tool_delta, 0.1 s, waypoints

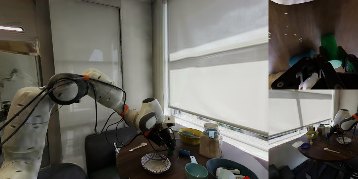R 214 415 757, 41 88 22, -48 0 88, 29. Camera 454, 0 8 100, 100 2 0

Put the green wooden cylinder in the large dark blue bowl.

R500498498500500500471
